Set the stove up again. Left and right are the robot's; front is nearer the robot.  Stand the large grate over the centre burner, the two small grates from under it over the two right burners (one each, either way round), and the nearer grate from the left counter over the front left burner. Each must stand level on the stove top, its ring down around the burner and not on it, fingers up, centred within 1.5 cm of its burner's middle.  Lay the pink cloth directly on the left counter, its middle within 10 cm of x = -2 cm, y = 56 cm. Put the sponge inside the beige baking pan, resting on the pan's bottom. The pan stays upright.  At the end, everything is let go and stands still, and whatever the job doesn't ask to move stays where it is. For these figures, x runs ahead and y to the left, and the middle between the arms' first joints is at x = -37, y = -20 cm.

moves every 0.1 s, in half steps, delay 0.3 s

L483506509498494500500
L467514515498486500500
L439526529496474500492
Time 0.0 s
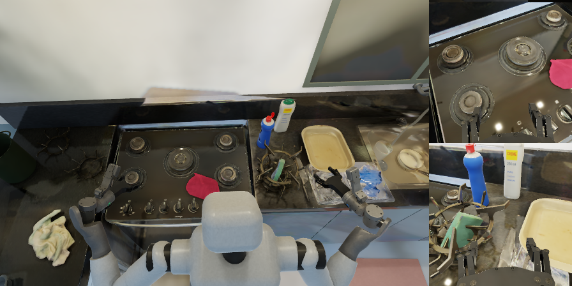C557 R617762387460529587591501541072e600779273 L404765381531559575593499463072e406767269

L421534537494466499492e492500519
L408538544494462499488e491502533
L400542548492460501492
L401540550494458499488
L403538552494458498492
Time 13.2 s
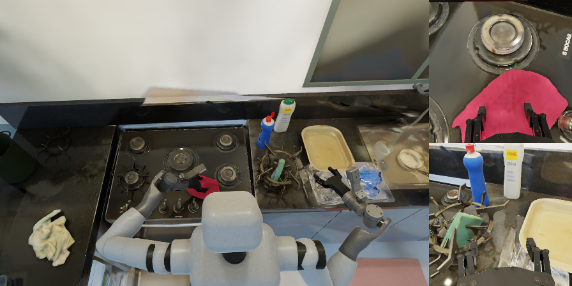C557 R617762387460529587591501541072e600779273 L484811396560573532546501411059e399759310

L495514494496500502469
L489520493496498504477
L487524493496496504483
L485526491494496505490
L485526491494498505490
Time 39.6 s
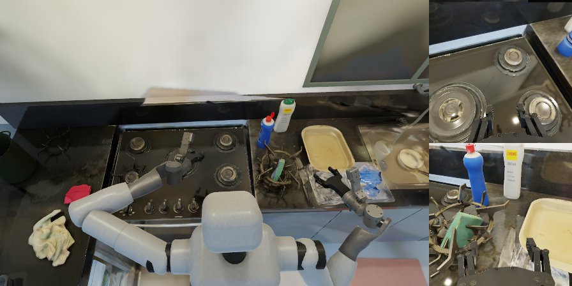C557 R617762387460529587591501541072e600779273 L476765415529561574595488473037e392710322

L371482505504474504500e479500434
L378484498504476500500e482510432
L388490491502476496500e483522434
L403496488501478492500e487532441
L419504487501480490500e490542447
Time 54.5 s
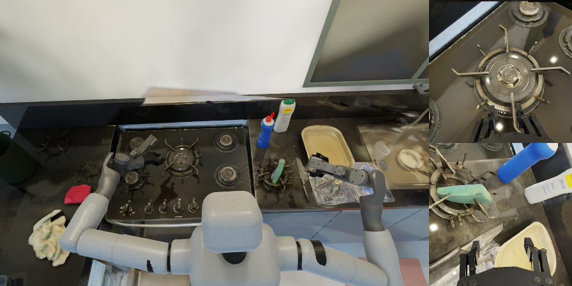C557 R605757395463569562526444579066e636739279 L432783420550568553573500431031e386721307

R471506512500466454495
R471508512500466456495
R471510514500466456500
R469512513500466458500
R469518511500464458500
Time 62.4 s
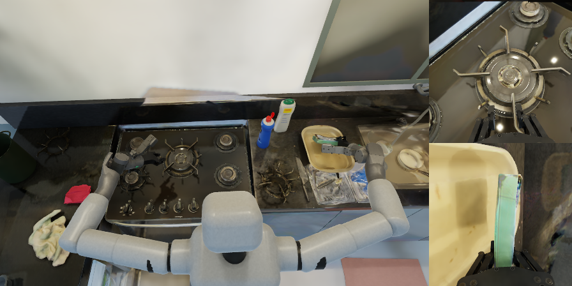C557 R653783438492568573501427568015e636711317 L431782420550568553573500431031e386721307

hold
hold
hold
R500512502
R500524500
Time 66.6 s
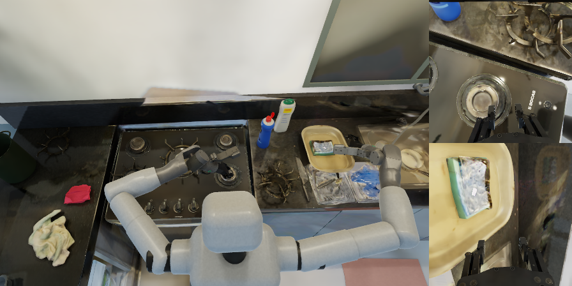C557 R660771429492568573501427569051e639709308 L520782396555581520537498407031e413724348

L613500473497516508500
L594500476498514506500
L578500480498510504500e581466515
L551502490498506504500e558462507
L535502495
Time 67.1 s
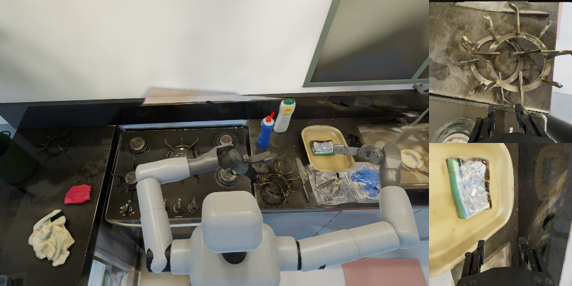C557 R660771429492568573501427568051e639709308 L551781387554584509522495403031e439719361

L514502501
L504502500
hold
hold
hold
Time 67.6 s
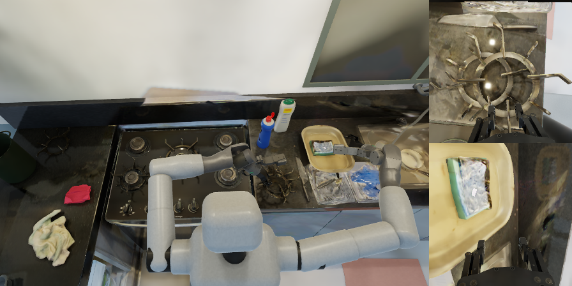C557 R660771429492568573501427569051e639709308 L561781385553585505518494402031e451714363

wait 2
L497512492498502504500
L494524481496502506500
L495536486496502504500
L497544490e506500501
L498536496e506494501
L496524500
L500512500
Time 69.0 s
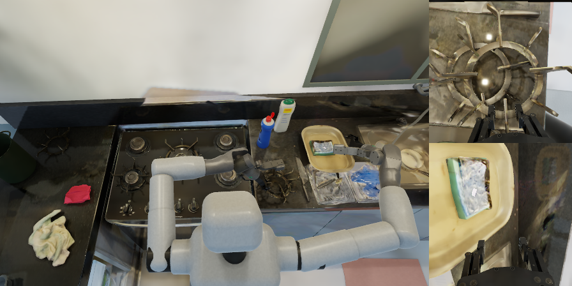C557 R660771429492568573501427569051e639709308 L560790383551586503518493402031e452715363

L500500498500500500468
L500500498500500500481
hold
hold
hold
L500478500504500494496
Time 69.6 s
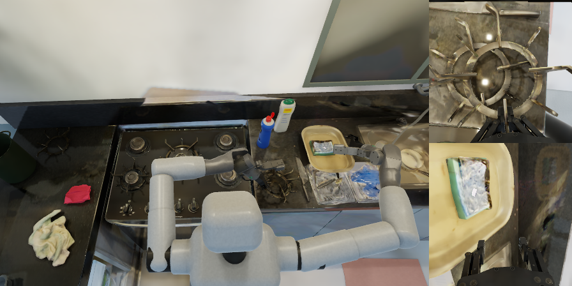C557 R660771429492568573501427569051e639709308 L560790383551586503518493402004e451715363

L502454500511500489496
L482432502514498481496
L460426503516494479496
L413454507509488489496
L383480502502484494496
L370496521502480498496
L375500532502480500496
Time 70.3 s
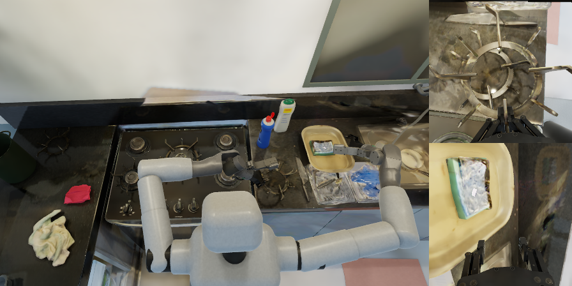C557 R660771429492568573501427569051e639709308 L553780383559580512521499402004e438713360

L398508568502476500496
L418516595500474498496
L442522622500476498496
L459526631500476500496
L469526634502476500496
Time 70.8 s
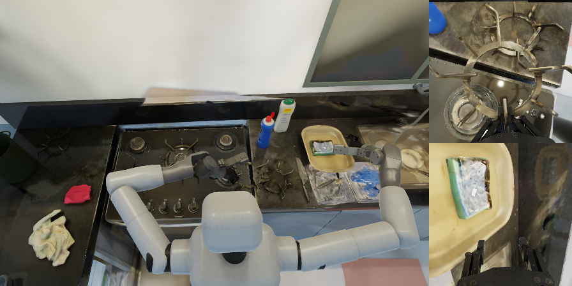C557 R660771429492568573501427569051e639709308 L524781392556579523538500407004e415714350

L471526632502476498496
L469526634502476498496
L469526634500478500496
L469526628500478500496
L472526622502480500496
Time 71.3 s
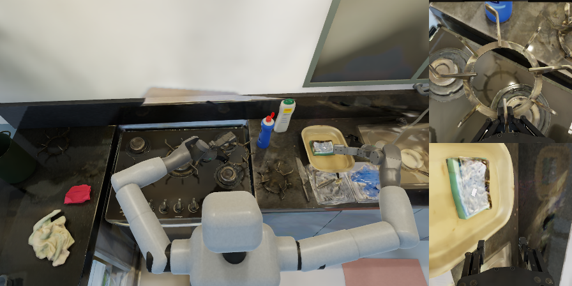C557 R660771429492568573501427569051e639709308 L514788424551579534556500417004e420717353

L476532596502486500496
L482536577502492500496
L486532549
L491522533
L495508518
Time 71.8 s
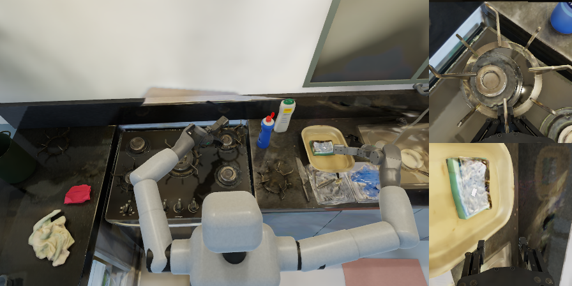C557 R660771429492568573501427569051e639709308 L507796451545579541568500427004e435722360

L499498510
L499494506
L502494504
L502494504
L502494504
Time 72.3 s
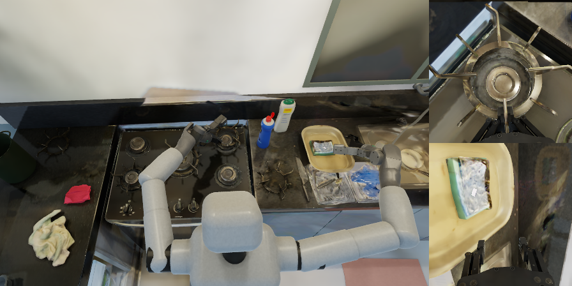C557 R660771429492568573501427569051e639709308 L506801457544579542569500427004e441725361

L500496504
L500496502
L500496502
hold
hold
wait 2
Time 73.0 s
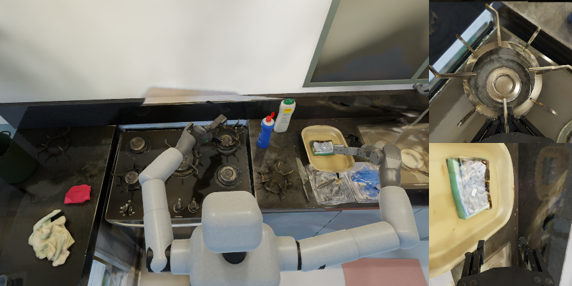C557 R660771429492568573501427569051e639709308 L506800457545579542569500427004e441725361

L497514492
L491528485
L493544483
L499548490
L501540494
L500530498
L500516498
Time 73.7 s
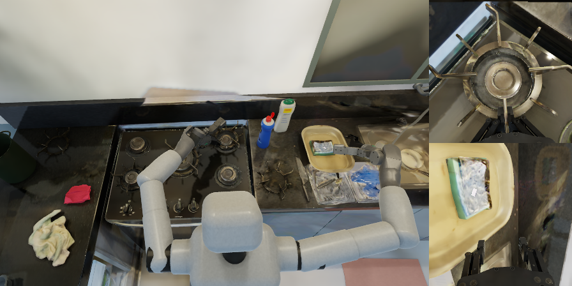C557 R660771429492568573501427569051e639709308 L505805456545579543569500427004e440727361

L500508496
L500504498500500500519
L500504498500500500519
L498504496498500500515
L498506496
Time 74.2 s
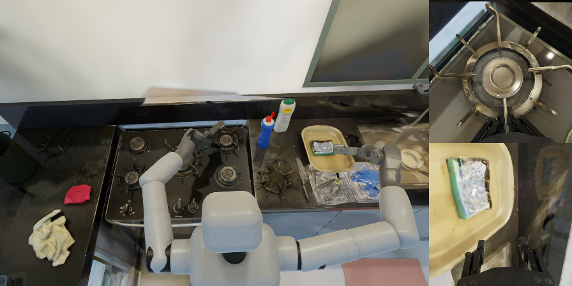C557 R660771429492568573501427569051e639709308 L505810455545579543569500427006e441729361

L500504498
hold
L500504498
hold
hold
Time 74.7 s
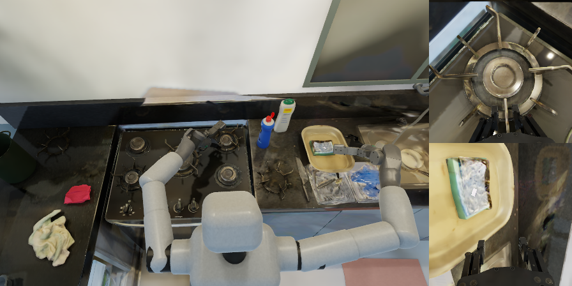C557 R660771429492568573501427569051e639709308 L505810455545579542569500427022e441729361

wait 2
L500482498
L500462498
L508428495502500500510
L517408489502502500510
L548424456500510502506
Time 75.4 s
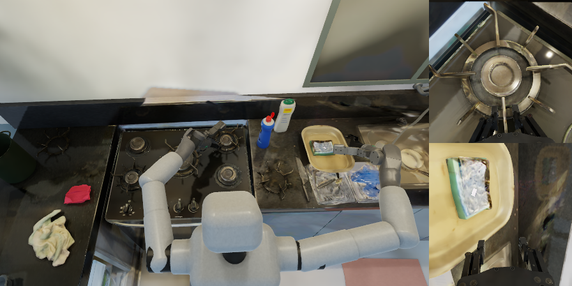C557 R660771429492568573501427569051e639709308 L504809454545579541569499427022e440728361

L570452428498514504500
L588472407496518506500
L586474409498518506500
L588478407498518506500
L588482407498518506500
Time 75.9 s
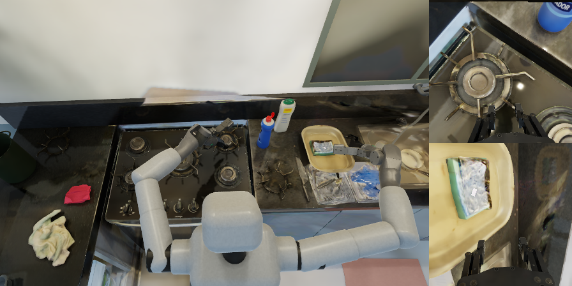C557 R660771429492568573501427569051e639709308 L514795444544582537564500423031e436720360

L588486407496518506500
L588488407496518506500
L586492407498518506500
L586496405498518506500
L582500411496516506500
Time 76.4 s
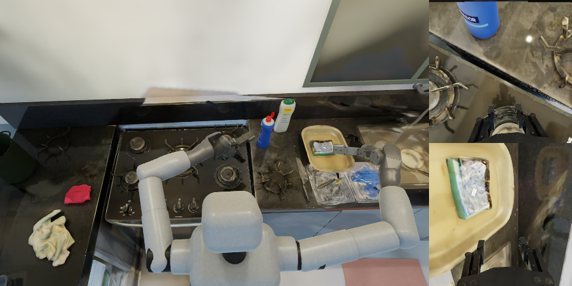C557 R660771429492568573501427569051e639709308 L535792420543586527552501415031e441718361

L575502416496514506500e560482505
L562502433498512504500e552478502
L546502452502512504500
L531502466500506504500
L522500476500504502500
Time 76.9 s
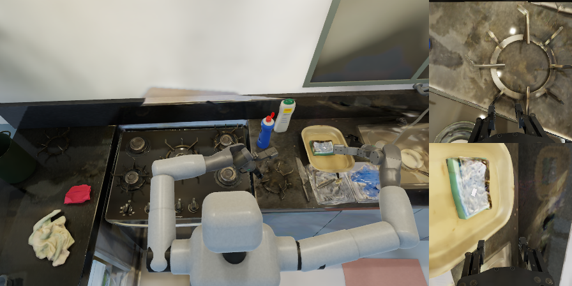C557 R660771429492568573501427569051e639709308 L555792398542589518541499409031e453716363

L511498493
L504496500
L502496502e504490498
L502496500
hold
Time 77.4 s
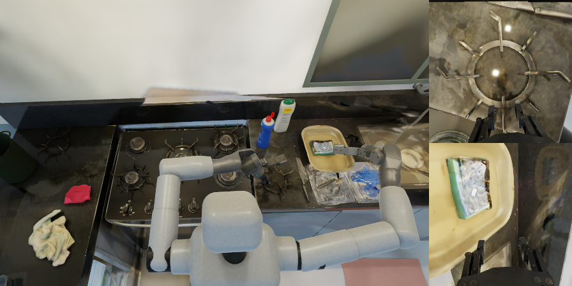C557 R660771429492568573501427569051e639709308 L561793391541590516536500407031e459715363

hold
hold
L500514500
L500530500
L498548498
L498552500
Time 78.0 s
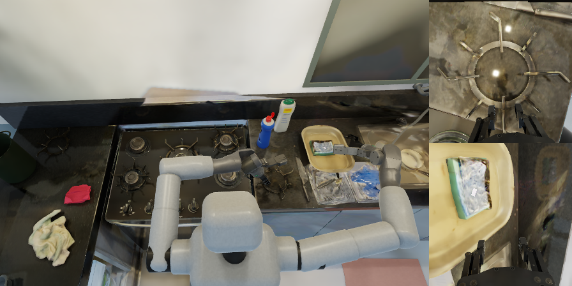C557 R660771429492568573501427569051e639709308 L561792391541590516536500407031e460715363

L496542500
L498530500
L500516500
L500508500
hold
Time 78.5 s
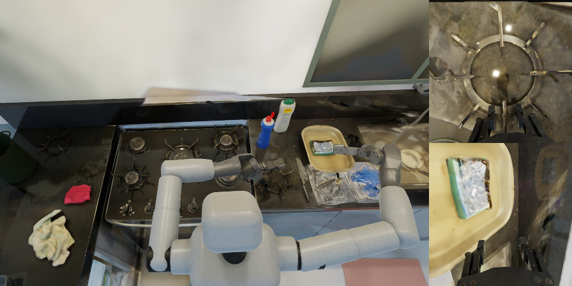C557 R660771429492568573501427569051e639709308 L561802391541590516536501407031e460719363

hold
hold
L498502500498500502469
L498502500498500502469
L500500502500500500481
hold
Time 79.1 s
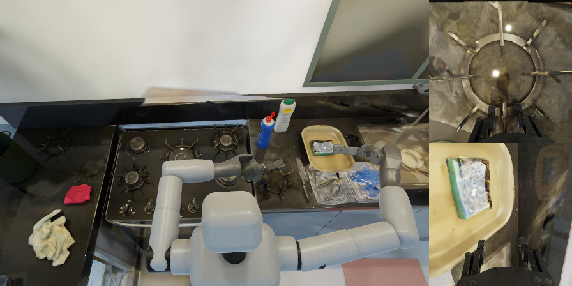C557 R660771429492568573501427569051e639709308 L561803391541590516536500407025e461720363

hold
hold
L498478500
L498456500
L460452517
L419466529502504498496
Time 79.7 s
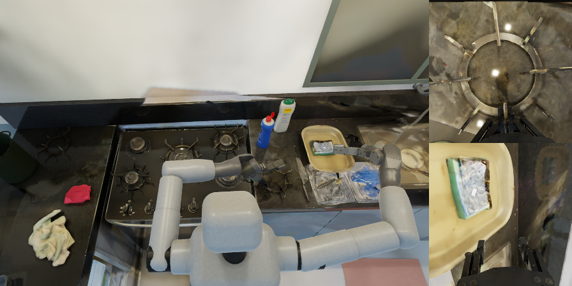C557 R660771429492568573501427569051e639709308 L561803391541590515536500407004e460719363

L384484540502504500496
L378494538500504500496
L374498540500504500496
L374496540500504498496
L380498538500504498496
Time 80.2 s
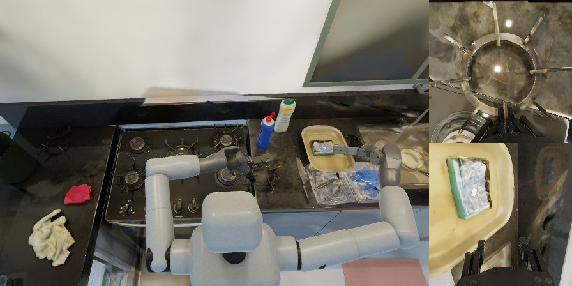C557 R660771429492568573501427569051e639709308 L543796396541590514533500406004e445713362

L387502537502504500496
L411516529
L430526522
L457528512
L473524510
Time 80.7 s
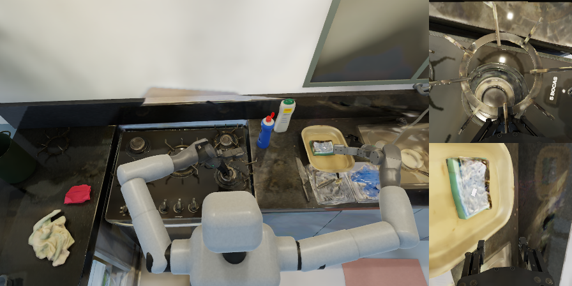C557 R660771429492568573501427569051e639709308 L513798405542590513528500404004e425709355

L492512503
L498502504
L502498502
L502498502
L502498502
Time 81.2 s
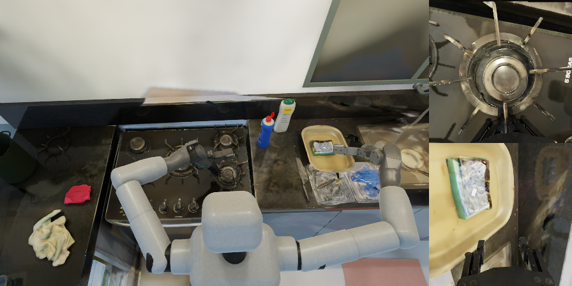C557 R660771429492568573501427569051e639709308 L504803408541590513529500404004e421710353

L502498502
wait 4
L495510492
L490524481
L492540479
L495548486
L497540494
L498528498
L500514498
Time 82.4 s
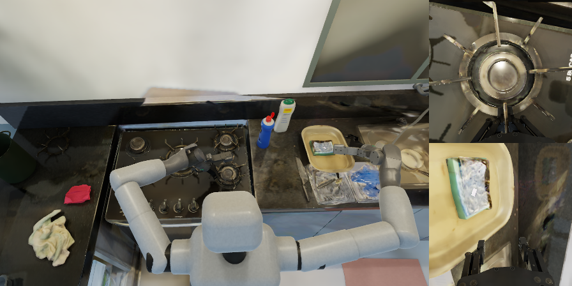C557 R660771429492568573501427569051e639709308 L503808406542590513529501404004e419712352

L500506498
L498506498498500502519
L498506498498500502519
L498504496498500500515
L499504494
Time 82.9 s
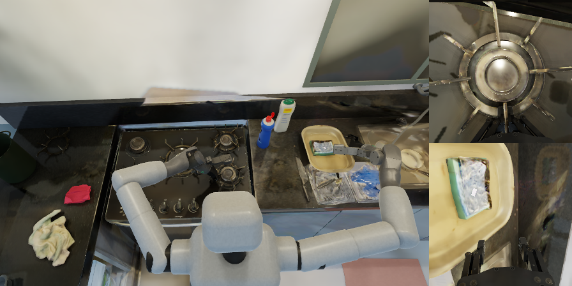C557 R660771429492568573501427569051e639709308 L503812406542590513529501404006e420714353

L499504494
L498504496
hold
hold
hold
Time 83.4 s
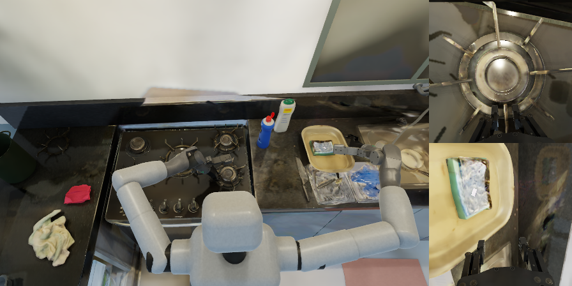C557 R660771429492568573501427569051e639709308 L503812405542590513529500404022e420714353

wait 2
L500476500500500500505
L500452500500500500505
L496414504502502500509
L488392505502502500506
L477398508
L469416505
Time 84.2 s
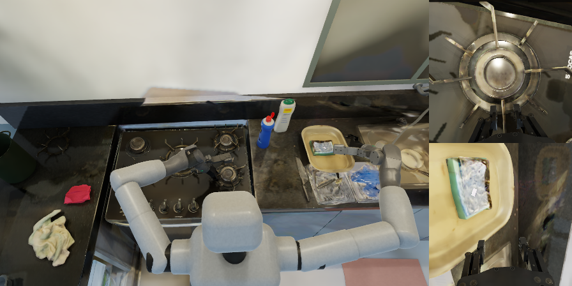C557 R660771429492568573501427569051e639709308 L502807404542590511529499404027e419711352

L472442504
L480460504
L490482501
L496492502
hold
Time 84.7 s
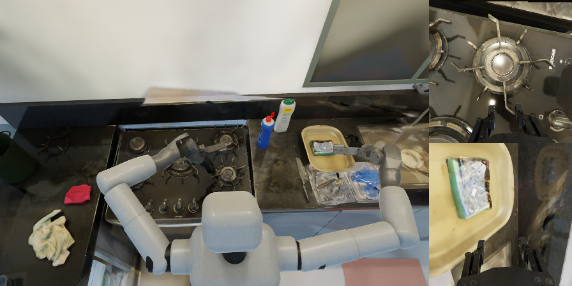C557 R660771429492568573501427569051e639709308 L496787405542590512528499404031e413702346

hold
hold
hold
hold
hold
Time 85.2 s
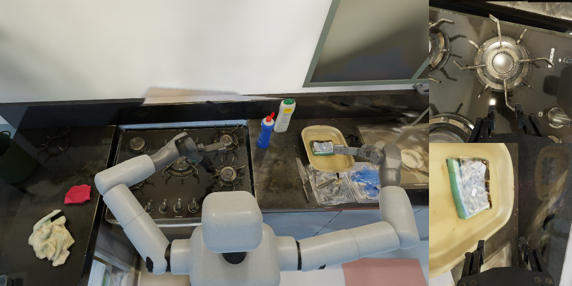C557 R660771429492568573501427569051e639709308 L495786405542590512528499404031e413701345

hold
hold
hold
hold
hold
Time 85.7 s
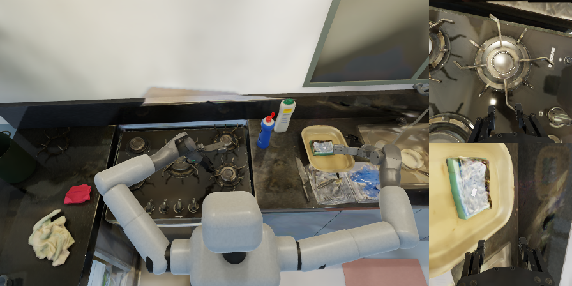C557 R660771429492568573501427569051e639709308 L495785405542590512528500404031e413700345

hold
hold
